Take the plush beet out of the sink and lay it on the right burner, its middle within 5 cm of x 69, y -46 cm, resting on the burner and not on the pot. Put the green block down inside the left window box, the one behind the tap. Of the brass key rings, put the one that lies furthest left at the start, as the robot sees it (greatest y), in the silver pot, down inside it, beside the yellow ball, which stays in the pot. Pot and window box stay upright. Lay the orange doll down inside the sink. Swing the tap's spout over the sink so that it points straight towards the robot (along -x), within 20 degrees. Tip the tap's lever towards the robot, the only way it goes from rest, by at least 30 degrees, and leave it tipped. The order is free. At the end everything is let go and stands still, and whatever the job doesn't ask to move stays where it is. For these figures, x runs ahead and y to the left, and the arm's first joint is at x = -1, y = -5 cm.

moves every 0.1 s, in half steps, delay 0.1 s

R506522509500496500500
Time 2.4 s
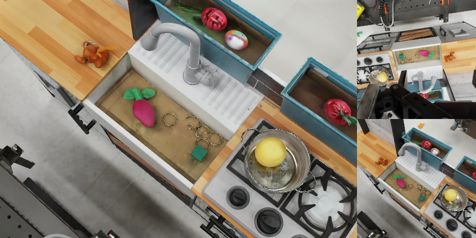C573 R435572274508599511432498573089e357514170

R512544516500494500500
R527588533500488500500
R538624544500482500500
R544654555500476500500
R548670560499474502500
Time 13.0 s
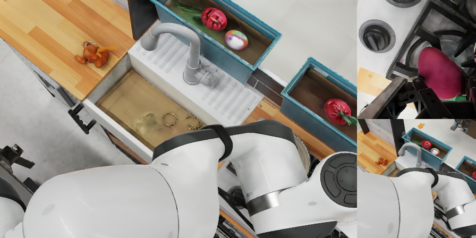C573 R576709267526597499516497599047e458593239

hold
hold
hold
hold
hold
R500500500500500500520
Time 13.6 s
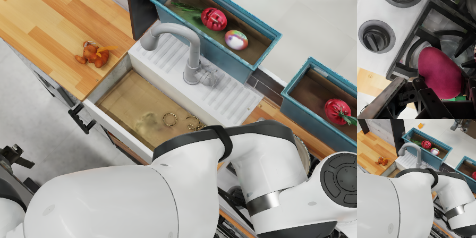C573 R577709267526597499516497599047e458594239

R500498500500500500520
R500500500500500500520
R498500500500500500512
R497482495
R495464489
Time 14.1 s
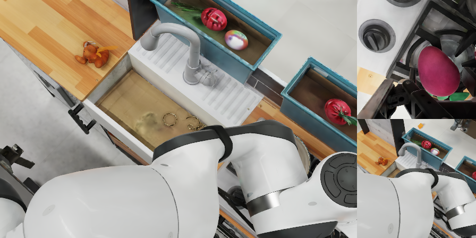C573 R577709267526597498516497599067e458593239

R482430492502500501500
R468398496504498501500
R437376522507496502500
R407366550509492504500
R364384575508486506486
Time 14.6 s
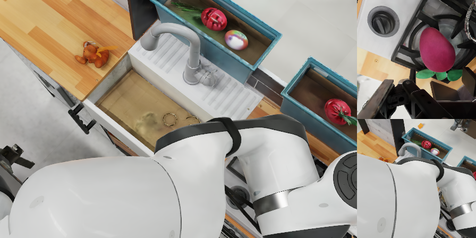C573 R578697266527596500517496599067e457582241

R330404587504482507486
R299446589498476507489
R282476585491472506500
R277510580489466505500
R283530572485464506500
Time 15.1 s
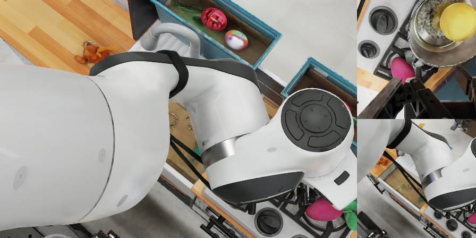C573 R555685284524597503507495600052e447559251

R300550568484460504500
R315562568486460503500
R334576572489458505500
R348586577491456504500
R368600582493456504500
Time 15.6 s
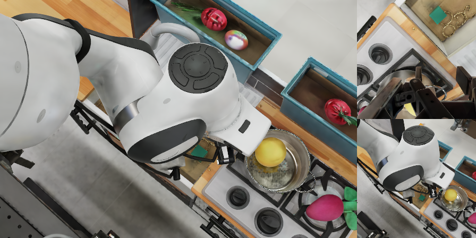C573 R522697301519598500486503599052e435556262

R383614586495454503500
R397626593497454505500
R412632604499454504500
R436634600501460504500
R456634595502464501500
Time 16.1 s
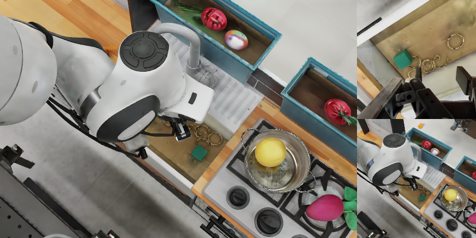C573 R500718316513599500463505593052e431568269

R480624569502472500500
R495614547502478500500
R505590528502484500500
R509570520502488500500
R508546517502490500500
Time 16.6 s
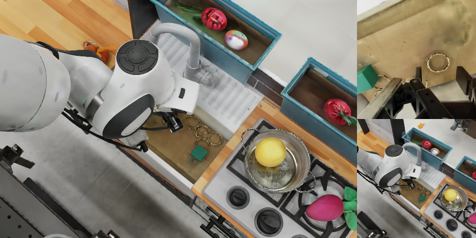C573 R496738325513599502453505588052e431589271

R506530515502492501500
R499514513500492502500
R494504510500492502500
R492498508500492502500
R489498507500492502500
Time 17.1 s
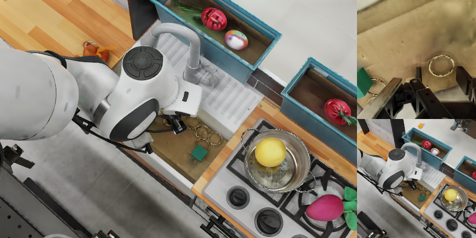C573 R498743325513599502452504588052e432595269

R489498505500492502500
R489500505500492502500
R489500505500492502500
R489498505
R493498504
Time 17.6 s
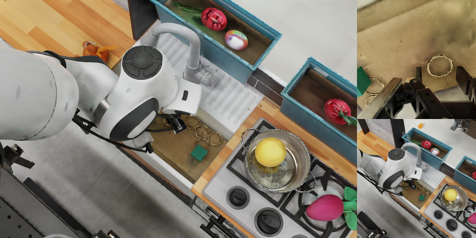C573 R497743326513599502450504587052e432596269

R496496501
R498496500
R500494500
R500494500
R500496500
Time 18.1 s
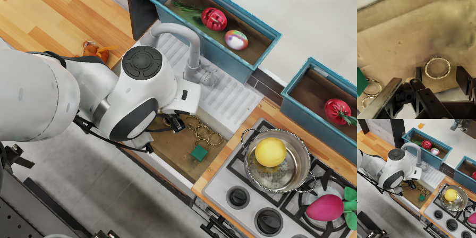C573 R497743326512599503449504586052e432595269

hold
hold
R497500497
R497500497
hold
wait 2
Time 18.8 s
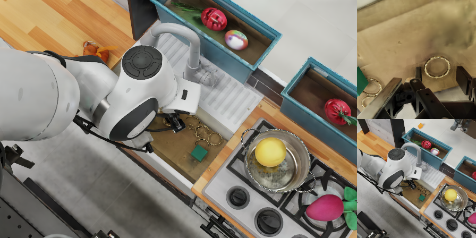C573 R496743326512599503449504586052e432595269

hold
hold
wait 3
R502508501501502498500
R507516502503502495500
R507522502
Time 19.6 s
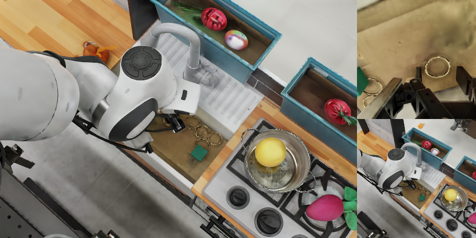C573 R497743326512599503449503586052e432595269

R507526502
R505526503
R507522504
R508518506501502496460
R508516508501502496460
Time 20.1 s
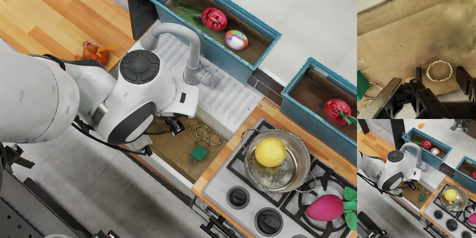C573 R496744325513599504449504586051e432596269

R508516506501502496460
R507516502501502498462
R506516501500502498465
R506514501500500498465
R506514501500500498465
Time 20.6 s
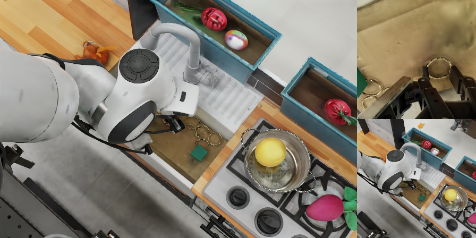C573 R497744326514599504449503586035e432595269

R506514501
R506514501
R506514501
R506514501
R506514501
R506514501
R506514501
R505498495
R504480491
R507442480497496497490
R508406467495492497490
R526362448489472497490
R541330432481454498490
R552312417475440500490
